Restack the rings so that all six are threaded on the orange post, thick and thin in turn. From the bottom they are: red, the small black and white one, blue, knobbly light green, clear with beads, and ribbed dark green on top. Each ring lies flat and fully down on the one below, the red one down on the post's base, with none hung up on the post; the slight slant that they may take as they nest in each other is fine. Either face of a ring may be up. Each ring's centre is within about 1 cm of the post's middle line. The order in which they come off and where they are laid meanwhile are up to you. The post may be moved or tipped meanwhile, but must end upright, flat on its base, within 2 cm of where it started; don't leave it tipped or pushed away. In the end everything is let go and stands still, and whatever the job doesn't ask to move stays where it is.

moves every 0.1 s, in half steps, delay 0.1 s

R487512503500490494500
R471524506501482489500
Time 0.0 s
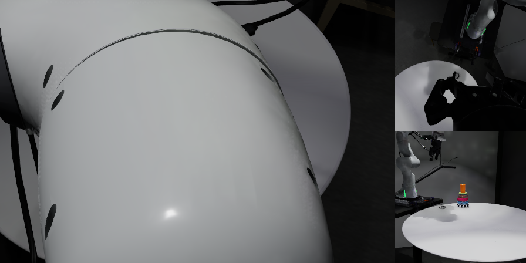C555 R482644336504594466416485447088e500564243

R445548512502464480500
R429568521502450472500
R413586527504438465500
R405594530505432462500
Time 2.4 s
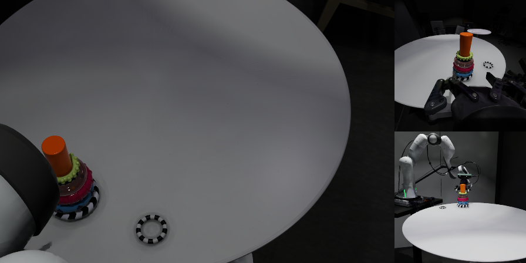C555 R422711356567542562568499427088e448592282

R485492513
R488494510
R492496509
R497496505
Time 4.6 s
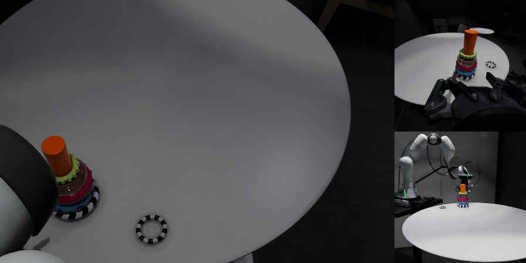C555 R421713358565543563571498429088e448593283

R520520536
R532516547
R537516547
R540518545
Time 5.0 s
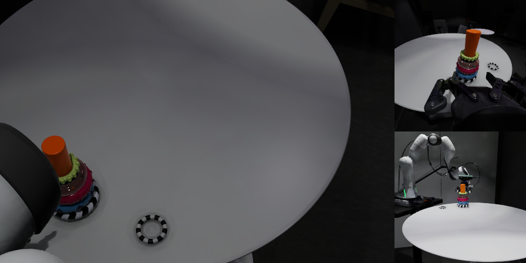C555 R424714362565542564571498429088e448593284

R535518536
R530516530
R524514522
R520512520
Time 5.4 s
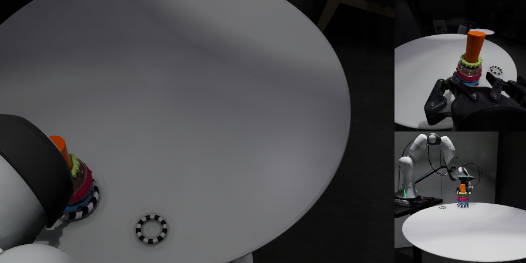C555 R429715368565542563570499429088e450593286

R517510517
R517510517
R517510517
R520510517
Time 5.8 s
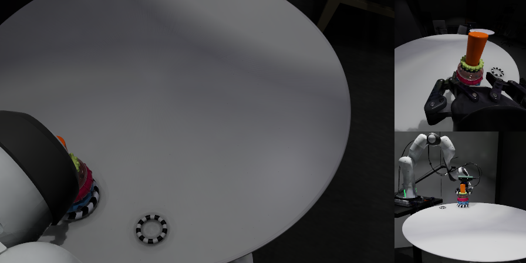C555 R431715370565542563570499429088e450593287

R520508517
R520508517
R520508517
R518506519
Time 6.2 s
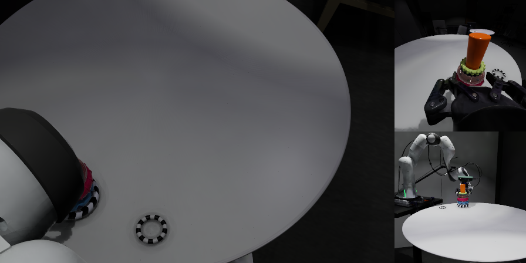C555 R434716372565542563570499429088e451593288

R517506517
R516506516
R515506511
R512506508
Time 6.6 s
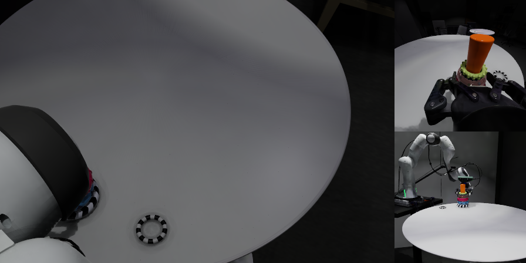C555 R436716375565542563570499429088e452593288

R508506506
R507506505
R505504503
R505504503
R505504503
R504504502
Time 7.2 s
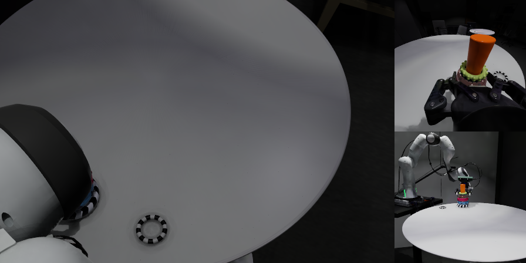C555 R437716375565542563570499429088e452593289

R501504502500500500460
R499502498500500500460
R497502497500500500460
R497502497500500500460
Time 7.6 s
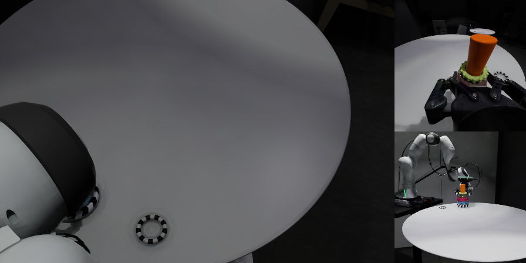C555 R437716376565542563570499429086e453593289

R497502497500500500460
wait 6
R503496497
R505492496
R506476492
R509462489
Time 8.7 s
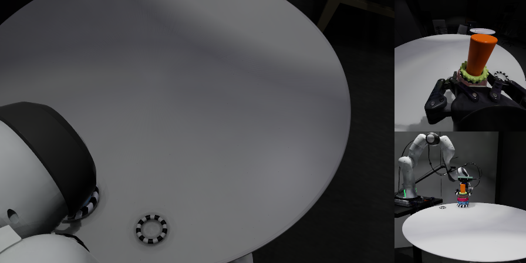C555 R437716376564543563570499429086e453593289

R512438490
R514414491
R515390490
R517372489
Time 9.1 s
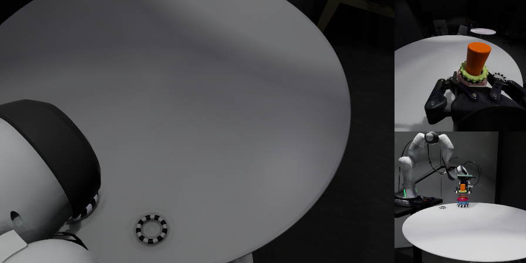C555 R437711375563543564571500430086e456589287

R517364486
R517360486
R513376497
R506394508
